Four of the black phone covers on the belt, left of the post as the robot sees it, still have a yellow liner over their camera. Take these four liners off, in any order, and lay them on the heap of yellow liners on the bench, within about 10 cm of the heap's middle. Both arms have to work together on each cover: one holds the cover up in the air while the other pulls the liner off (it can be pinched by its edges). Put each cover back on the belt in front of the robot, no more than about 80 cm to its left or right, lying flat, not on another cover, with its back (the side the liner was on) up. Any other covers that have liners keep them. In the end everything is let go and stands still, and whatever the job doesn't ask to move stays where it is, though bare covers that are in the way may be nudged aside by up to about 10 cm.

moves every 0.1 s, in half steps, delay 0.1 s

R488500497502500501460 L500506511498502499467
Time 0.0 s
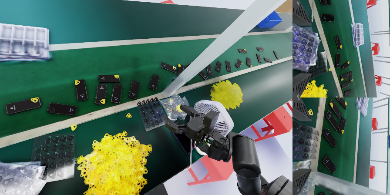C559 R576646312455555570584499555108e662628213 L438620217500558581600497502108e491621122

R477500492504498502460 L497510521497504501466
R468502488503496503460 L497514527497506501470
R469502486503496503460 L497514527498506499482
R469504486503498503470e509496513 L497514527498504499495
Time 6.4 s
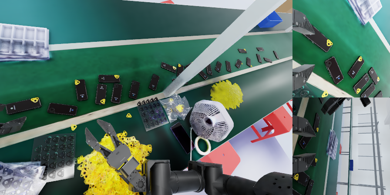C559 R493646284431512572572499569043e623643233 L429658292527580553589500454075e445608183

R475500493e480498520 L495512520497504501500
R474502490504498502500e480498524 L498510523
R476496494 L497510521497502501500
R479500493504498502500 L498508519497504501500
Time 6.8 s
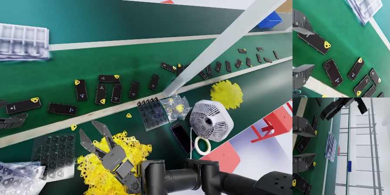C559 R488646283430510571571499570043e619643236 L429661296528581551588500453075e446608188

R481498494 L499508517
R484502493501498503500e486496520 L496508514499502502500
R485498495e487496525 L499508513
R490500498 L500504509
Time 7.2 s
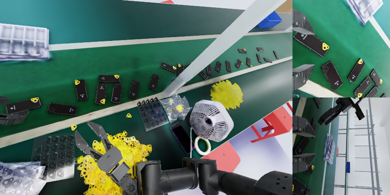C559 R485646282430508571571500571043e616642237 L428662299528582550587500451075e447608193

R490500498502498501500 L501504507498502499500
R489502495 L499504508
R493502497 L499504506
R493500497e489494524 L499504506499502502500
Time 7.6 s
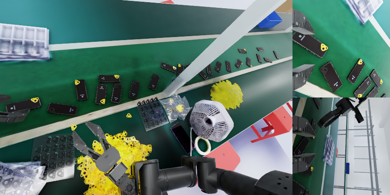C559 R483646281429507570570500571043e615642239 L428663300529582549587500450075e448607195

R491500496e489494528 L499504506
R490498498504498500500 L500504509
R490500498 L499504506
R492500499 L501504507
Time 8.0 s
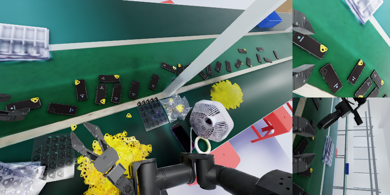C559 R482646281429506570570499571043e613641242 L428664302528583549586501449075e448607197

R493498497 L500502504497502501500
R493500497e492494518 L500502504
R493500497501500503500e490494522 L499502506
R494498499 L500504504
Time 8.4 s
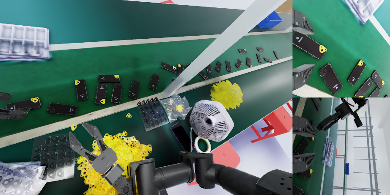C559 R480646280429506570570500571043e612641243 L428664303528583548586500449075e449607199

R496504498 L500504504
R495502498 L500502504500502500500
R495500498 L500502504
R495500498e493494516 L499502506
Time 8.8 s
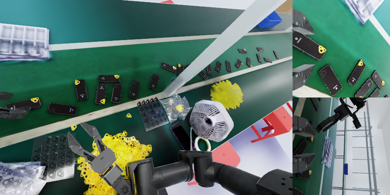C559 R479646280429505570570500571043e610640245 L428664304529583548586500448075e449606200

R494502499502498501500e492494518 L499504506
R492500499 L500504504
R496502498 L501502503499502502500
hold
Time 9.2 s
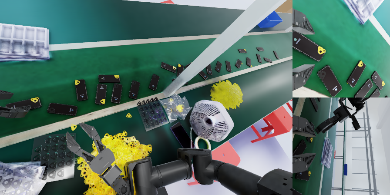C559 R478646280428504569570500572043e609640247 L428665304528583548585501448075e449606202

hold
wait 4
L502512505
L503522508500502500500
L505524509
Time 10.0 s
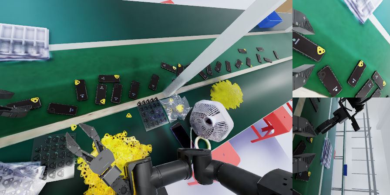C559 R478646279428504569569500572043e609640247 L428666305529583547585501447075e450606203

L501522507
L503518508500502500500
L503518508
L501514507
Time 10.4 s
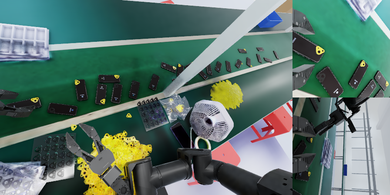C559 R478646279428504569569499572043e609640247 L429671307529583547584501446075e452607206

L500512504
L499512502
L501512503
L501512503
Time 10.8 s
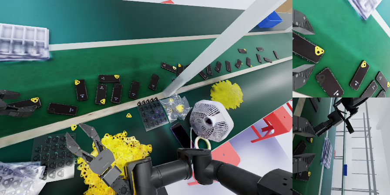C559 R478646279428504569569499572043e609640247 L429673308530583547584501446075e453607207

L499512502
L497510501
L499508502
L500508500
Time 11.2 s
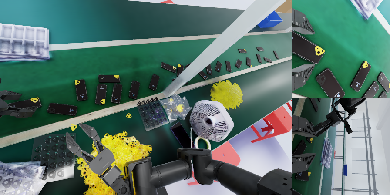C559 R478646279428504569569499572043e609640247 L429675308530583547584501446075e454607208

L500508500
L498508499
L500506500
L500504500
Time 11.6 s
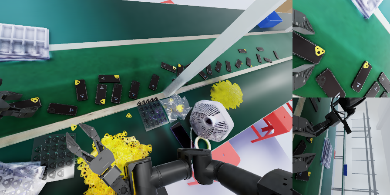C559 R478646279428504569569499572043e609640247 L430676308530583547584501446075e454608209

L500506500
L498508499
L498506499
L497502501500486500492
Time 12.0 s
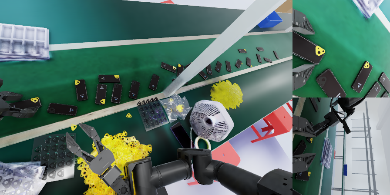C559 R478646279428504569569499572043e609640247 L430677308530583547584501446075e454608209

L497500503500474500492
L500500500501470498493
L500502500500468500500
L501502498500468500500
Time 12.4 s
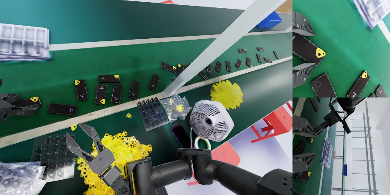C559 R478646279428504569569499572043e609640247 L428677309521583551592501462068e454612204

L502504496500468500500
L503504497501466498500
L503504497499466497500
L503506497499468497500
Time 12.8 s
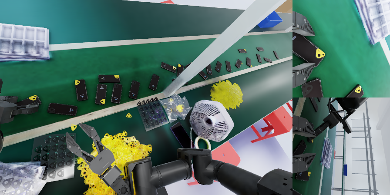C559 R478646279428504569569499572043e609640247 L427676309507583555599501485068e457617201

L503506497499468497500
L506508496499496497500
L511508496498526499500
L499508493499536502500
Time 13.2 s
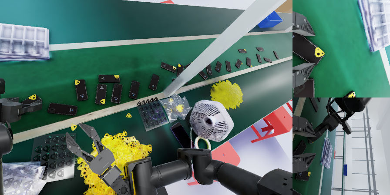C559 R478646279428504569569499572043e609640247 L429677310503583556600500494067e460620201

L497504497499538502500
L496504494497522501500
L494502495
hold
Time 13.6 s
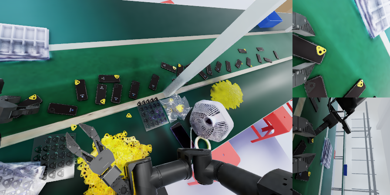C559 R478646279428504569569499572043e609640247 L429677309514583554597500474067e455615201

L497502497
L497502497
L497502497
hold
hold
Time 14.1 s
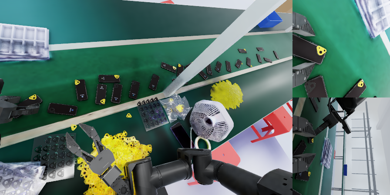C559 R478646279428504569569499572043e609640247 L429677309514583553597500474067e455615201

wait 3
L495500491500512500500
L490500482500524500500
L483500479499526502500
L483498479499526502500
L484498482500528500500
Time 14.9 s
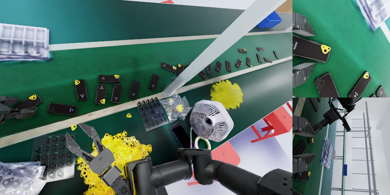C559 R478646279428504569569499572043e609639247 L428677306522583550591500459067e453612202

Re494494517 L482498481500528500500
Re494494517 L487498490500514500460
L496498500500502500460
R502504501 L501498503500500500460
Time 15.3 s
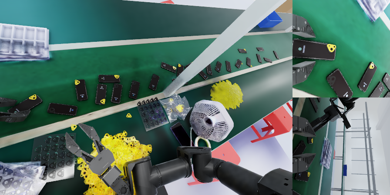C559 R478646279428504569569499572043e609639249 L425676302529583547585500447054e452608205

L503504499500502500460
L504504500500502500460
L502504501500500500460
L503492499
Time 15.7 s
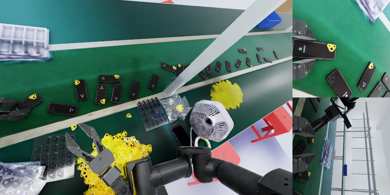C559 R478646279428504569569499572043e609639249 L425676303530583547584500446048e452608205

L504482500
R499500502 L505474498500504500490
L505468498
R498500499 L509470495504506502490
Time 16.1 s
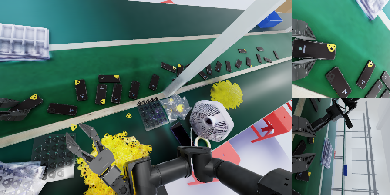C559 R478646279428504569569499572043e609639249 L426674302530584546584499446048e451608203

Re494494513 L517474492504510502490
Re493494516 L518482489502510501490
R497498501 L518482489503510499490
L522486486503512499490
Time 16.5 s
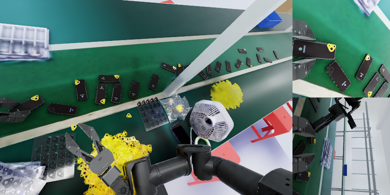C559 R478646279428504569569500572043e608638251 L429670299532584544581500441048e450608200

R498502499 L522486486502512501490
L524486485502512501490
L521488488503510499490
L519490487503512499490
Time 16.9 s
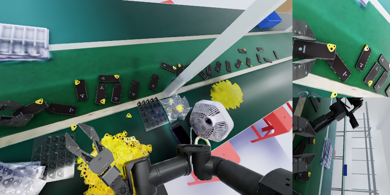C559 R478646279428504569569499572043e608638251 L433668296536584542576500435048e449609196

R498502499e492494514 L522488486502512501490
Re492494514 L522486486502512501490
L524486485503512499490
L523488484503512499490
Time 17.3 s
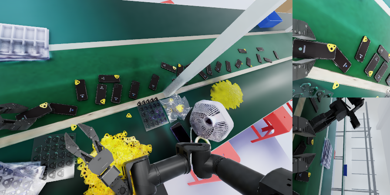C559 R477646279428504569569499572043e607637252 L438667293539583539571500429048e448609193

L517490488502510501490
R500502500 L518488490504510502490
R497502501 L521486488504512500490
L523488484503514499490
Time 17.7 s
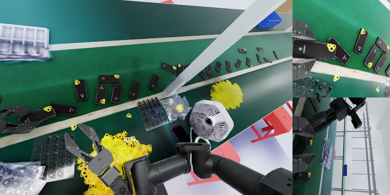C559 R477647279428504569569499572043e607637252 L441666290542583537566501425048e447609190

L523488484502512501490
Re492494512 L523488484502512501490
Re492494514 L518488489503510499490
L517488488503510499490
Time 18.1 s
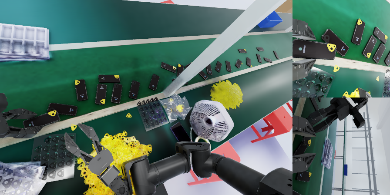C559 R477647279428504569569500572043e606637253 L446665286545583534559501420048e447609187

R500502500 L520488485502512501490
L523488484502514501490
R498502499 L524488485503514499490
L523488484503512499490
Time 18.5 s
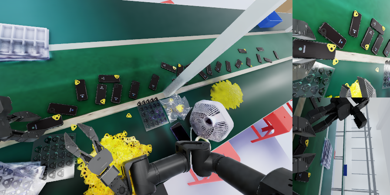C559 R477647279428504569569499572043e606636254 L450663283547583530553501415048e446609185

L517490488502508501490
L516488490502510501490
R498500499 L519488487503510499490
L519488487503510499490
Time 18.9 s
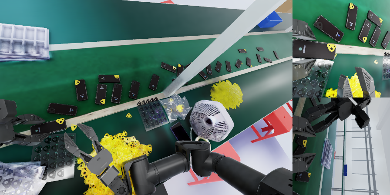C559 R477647279428504569569499572043e606636254 L454662280549583527547501412048e446609183

R498502499e493494510 L519488487502510501490e492486490
Re492494512 L514488493502508501490e490484493
L510488493502508501490
L511486494502508501490
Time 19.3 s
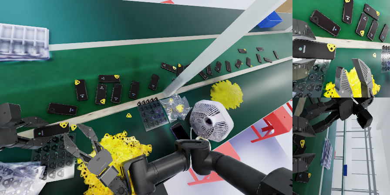C559 R476647279428504569569499572043e605636255 L457661277551582524543500409048e445607181

L511486494502508501490
L511486494503506499490
L511486494503506499490
L506490496
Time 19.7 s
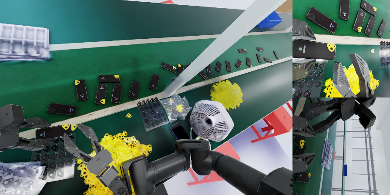C559 R476647279428504569569499572043e605636255 L459660275552582522539500408048e444607181

R498502499 L505490498502504501490
L506488496502504501490
L508488497e492484494
R498500499 L506490496503504499490e491484496
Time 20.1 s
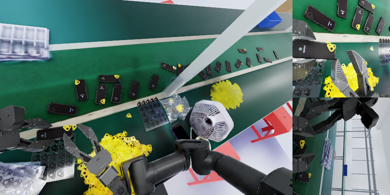C559 R476647279428504569569499572043e605635255 L461658275553582521537501407048e444606180

L503490497
Re492494507 L504490500502504501490
R497502501e492494507 L504490500
L504490500502504501490
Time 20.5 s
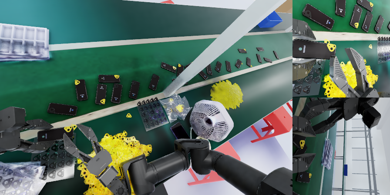C559 R476647279428504569569500572043e604635256 L462658274553582521535501406048e443604179

L503490499
L503490499
L504490500502504501490
L504490500
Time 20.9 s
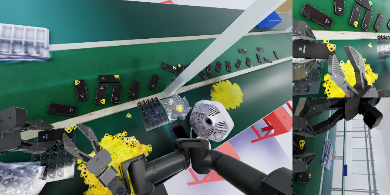C559 R476647279428504569569499572043e604635256 L462657273553582520534501406048e443604179

R498500499 L504490500
L504492500503504499490e493486497
L503492499e493484497
R500502500 L500492500
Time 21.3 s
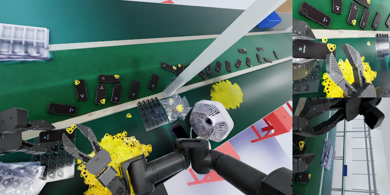C559 R476647279428504569569499572043e603635256 L463656272554582519532501405048e442603179

L502492501
L504492502
L502492501
L502494501
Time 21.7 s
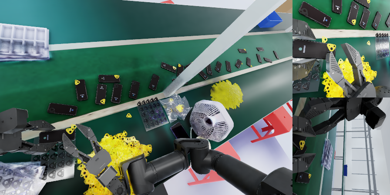C559 R476648279428504569569499572043e603635256 L464656272554582519532501405048e442602178

L499494502
L499496502
L499496502
L499496502
L499496502
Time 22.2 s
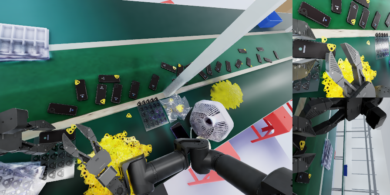C559 R476648279428504569569499572043e603635256 L464655272554582519532501405048e442602178

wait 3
R495506506498500499500
R491510511494498499500
R490514513492496499500
R492512512494496499500
R498512510
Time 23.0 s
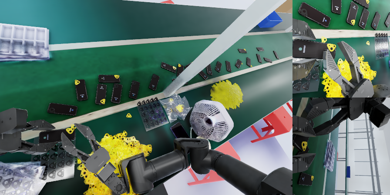C559 R474650280427508568568502573043e603635256 L464655272554582519532501405048e442602178

R499510506
R501506503500500500494
R501506503501502498494
R501504503501502498488
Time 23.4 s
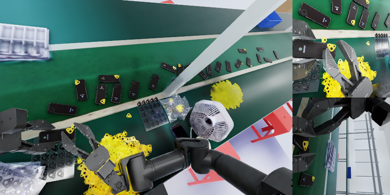C559 R473651281426508567567503574040e603635256 L464655272554582519532502405048e442602178

R503506503501500498488
R503506503500500500488
R503504503500500500488
R502502501501500498488
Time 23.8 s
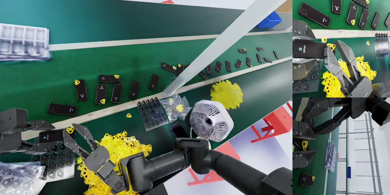C559 R474651281426508567568503574027e603635256 L464655272554582519532501405047e442602178

R500502500500500500488
R500500500500500500488
R500500500500500500494
R500500500500500500494
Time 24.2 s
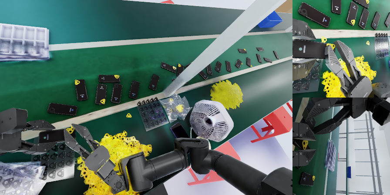C559 R474652281427508567568502573023e603635256 L464655272554582519532501405047e442602178

R501492498500500500494
R503484497500500500504
R503476497
R502470496
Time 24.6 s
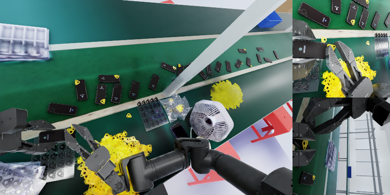C559 R474651281427508568568502573023e604635257 L464655272554582519532501405047e442602178

R501478498
R500488500
R499494502
R499494502
